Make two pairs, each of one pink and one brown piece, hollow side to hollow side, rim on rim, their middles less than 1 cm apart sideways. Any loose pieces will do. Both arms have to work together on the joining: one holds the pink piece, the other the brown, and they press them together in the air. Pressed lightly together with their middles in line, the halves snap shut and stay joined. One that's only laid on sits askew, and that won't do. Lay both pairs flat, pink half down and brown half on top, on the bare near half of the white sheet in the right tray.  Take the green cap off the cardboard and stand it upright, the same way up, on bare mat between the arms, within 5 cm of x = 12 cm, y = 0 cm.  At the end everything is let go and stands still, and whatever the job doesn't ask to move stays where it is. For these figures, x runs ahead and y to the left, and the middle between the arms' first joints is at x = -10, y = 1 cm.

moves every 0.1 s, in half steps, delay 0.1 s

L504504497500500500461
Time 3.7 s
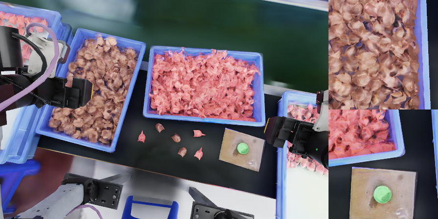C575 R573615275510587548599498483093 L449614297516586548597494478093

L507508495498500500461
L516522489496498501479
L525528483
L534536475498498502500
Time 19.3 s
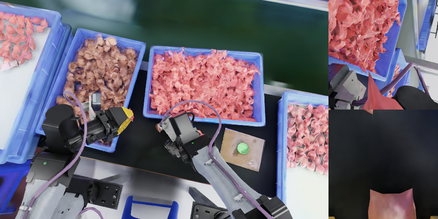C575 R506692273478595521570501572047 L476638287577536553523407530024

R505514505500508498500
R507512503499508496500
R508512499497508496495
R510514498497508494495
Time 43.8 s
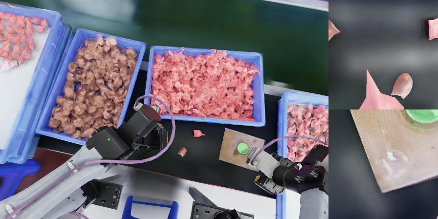C575 R575673245491599513551493586054 L502661273551584520586449495024

R427500499494468499500 L495430515504488455500
R427498499493470497500 L490428514505488452500
R427498501493470497500 L491424516507486450500
R433498500495474497500 L493428516508488454500
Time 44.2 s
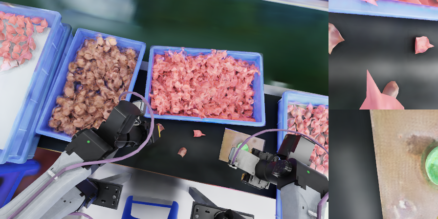C575 R563675247489599509531495595054 L496656277560576526577437507024

R433500502495474497500 L491426516508488454500
R432500506497474496500 L489424518509488451500
R439498509499474496500 L491428516510490455500
R437502512499474496500 L488424514512490455500
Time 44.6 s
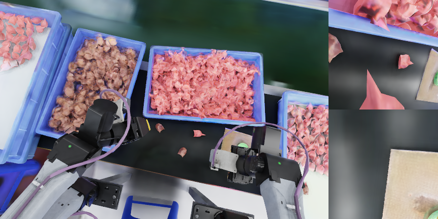C575 R550676248488599504511497599054 L488653281566567534565426520024

R436506518499472496500 L489420516514490453500
R442506519501474496500 L489424516514490457500
R440502525503472495500 L488424514514492457500
R437498532507470495500 L490422512516492456500
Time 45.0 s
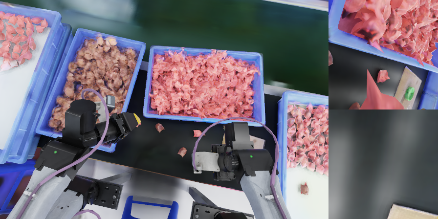C575 R539678248488599499492500600054 L481649285570557543549418529024

R447494532508474497500 L496428509517496462500
R445488541509470496500 L503432506518498466500
R443486545511466496500 L509434504518500468500
R455486541511472496500 L511440502518502474500
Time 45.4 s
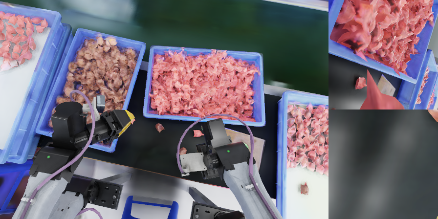C575 R531680249491599495474503597054 L476646287573548549535413535024

R458486536512468498500 L512440500519506480500
R464484535511468496500 L516442499522510486500
R464484535511466496500 L514446499522510488500
R463484533509464496500 L514448499523510490500
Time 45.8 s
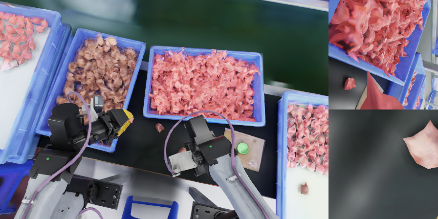C575 R524681251493600494459502591054 L475645287574545551529412537024

R473484531509464496500 L514448497523510490500
R475484529509466496500 L512456498519508492500
R480484526510470498500 L508468501513506495500
R482484524510468498500 L506482501508504499500
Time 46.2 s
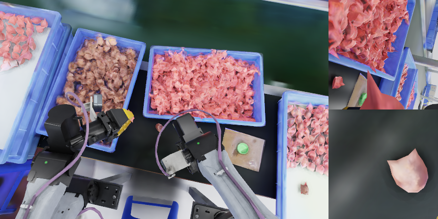C575 R520682253496600494446502584054 L476640287577538551526408529024

R482484526509466496500 L504490501
R480484526509462496500 L502492502
R486482525508470497500 L501492504
R490482524508468497500 L500492502
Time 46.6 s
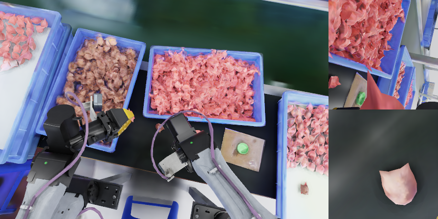C575 R518682253498600494434503575054 L477639287578537551526407528024

R492482522507466495500 L500494502
R493482520508470497500 L500496502
R495484515506480497500
R499482514506488499500
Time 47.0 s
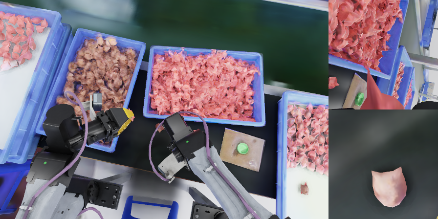C575 R518682254499600495425503566054 L477638287578536552526407527024

R499482516506492499500
R499482514506492499500
R499482514506494499500
R498484513504496499500
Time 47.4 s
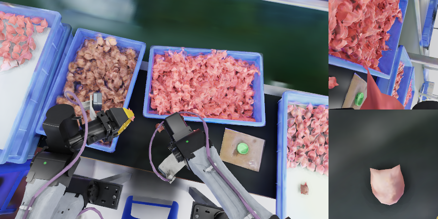C575 R518682255500600496423502564054 L477638287578536551526407526024

R501490506
R504494499
R505498493
R505498493
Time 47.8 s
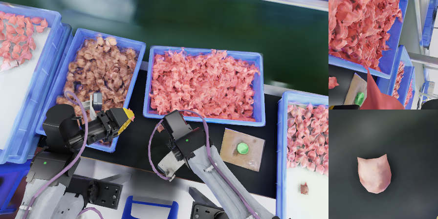C575 R517681257500600499422500563054 L477638287578536551526407526024

R503498493
R501498496
hold
hold
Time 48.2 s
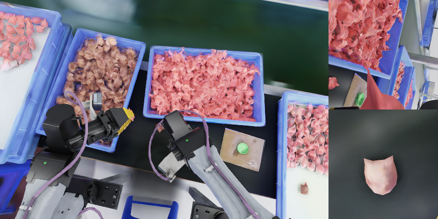C575 R518681256500600497422502563054 L477638287578536552526407526024

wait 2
R500510500502498500500
R500520498
R500538498502496500500
R499554496502494502500
R501556496
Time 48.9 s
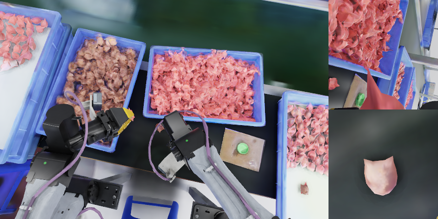C575 R518681256501600498422502563054 L477638287577536552526407526024

R500556498
R496550503
R496548503502496502500
R498546500
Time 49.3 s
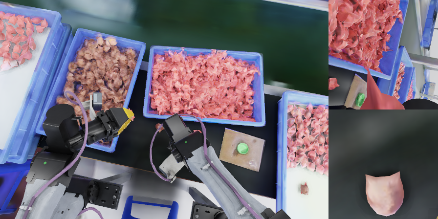C575 R518687256501600498421502562054 L477638287577536552526407526024

R498542500500494500500
R500536498
R499536496
R501538496
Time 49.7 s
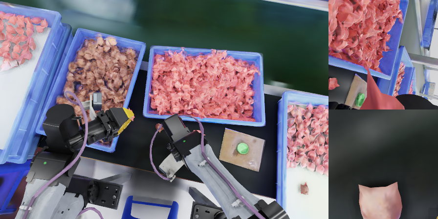C575 R518690256501600498421502561054 L477638287577536552526407526024

R501538494
R501532494
R501526494
R501524494500498500495
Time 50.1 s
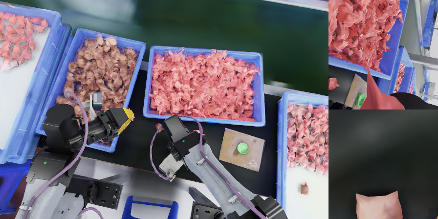C575 R518692256501600498421502561054 L477638287577536552526407526024

R503524493500498500495
R503522493500498500494
R503518493500498500494
R500510498500498500494
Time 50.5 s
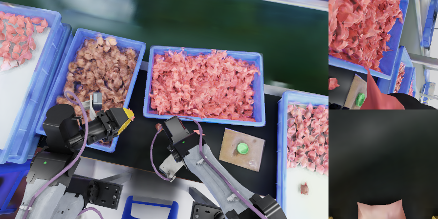C575 R518693256500600498420502560047 L477638287577536552526407526024

R501510496500500500494
R503510495498500500494
R503510495498500500494
R503510495498500500494
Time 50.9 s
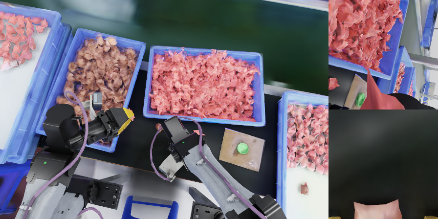C575 R518694256500600499420501560039 L477638287577536552526407526024

R503510495498500500494
R503510495498500498494
R503510495498500498494
R503510495498500500494
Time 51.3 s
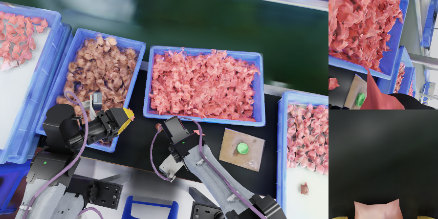C575 R518694256500600499420501560032 L477638287577536552526407526024

R503510495498500500494
R503510495498500500494
R503510495498500500494
R503510495498502500494
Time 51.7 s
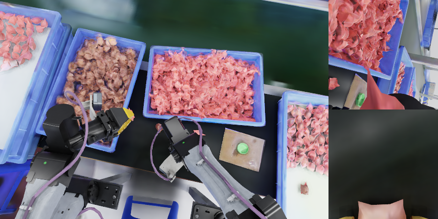C575 R518694256501600499420501559026 L477638287577536552526407526024

R503510495498502500495
R503510495498502500495
R501510496498502500507
R503510495
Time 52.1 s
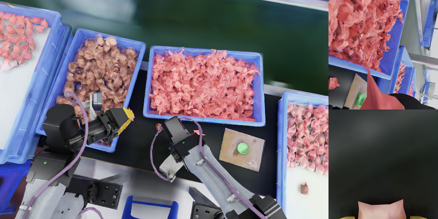C575 R518694256501600499419501559025 L477638287577537552526407526024

R503510495
R503510495
R503510495
R503510495
R503510495
R503510495
R501500496
R503490495
R503470495
R503450495
R503442495
R500434500
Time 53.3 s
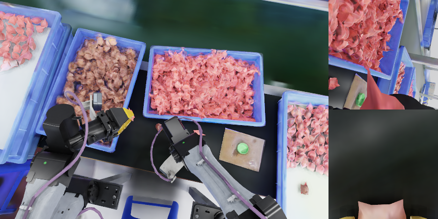C575 R519693255501600497420503559025 L477638287577537552526407526024

R496442503499510508500
R498452500497518515500
R498456498493530526500
R496452501488540537500
